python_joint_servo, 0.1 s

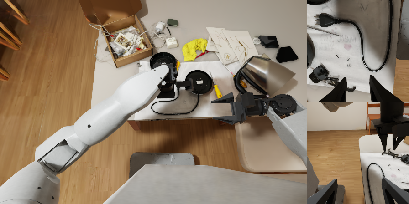R joints 23 -47 3 116 -27 1 68, 329 -168 218, 0 97 -25, 100 0 -1, 60. L joints 20 27 -48 -114 -67 54 99, 431 9 152, 13 -11 -98, -99 -1 -13, 30. Torso joints -246. Base. Head 0 70. Camera 161 61 770, 34 1 -94, 1 -100 -1
right.servo_j([0.399, -0.821, 0.059, 2.023, -0.472, 0.015, 1.191])
right.gripper.move(0.060)
left.servo_j([0.357, 0.465, -0.845, -1.982, -1.167, 0.947, 1.732])
left.gripper.move(0.030)
torso.move(-0.246)
base.move(0.000, 0.000, 0.000)
head.move(0.000, 1.230)

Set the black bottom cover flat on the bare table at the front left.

left.gripper.move(0.029)
base.move(0.010, 0.000, 0.000)
